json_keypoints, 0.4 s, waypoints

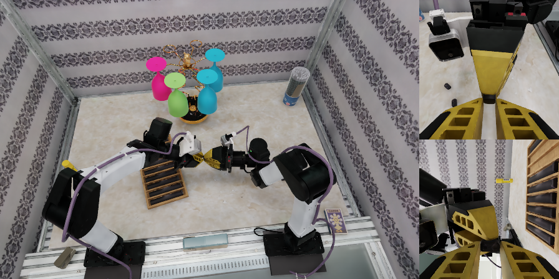R 279 -22 155, 10 99 -2, -2 -1 -100, 18. L 279 1 157, 1 -86 -51, -100 -2 1, 10. Camera -127 -14 933, 53 -2 -85, -5 -100 0
{"right": {"points": [266.6, -140.9, 157.4, 279.4, -21.3, 174.6, 278.5, -21.8, 136.4]}, "left": {"points": [277.9, 104.5, 217.8, 264.0, 1.0, 156.7, 294.3, 1.5, 156.5]}}

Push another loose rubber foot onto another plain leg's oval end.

{"right": {"points": [265.7, -140.7, 157.1, 279.1, -20.9, 183.5, 277.8, -21.9, 125.8]}, "left": {"points": [278.2, 104.0, 218.1, 267.1, 0.8, 156.8, 290.8, 1.0, 156.6]}}
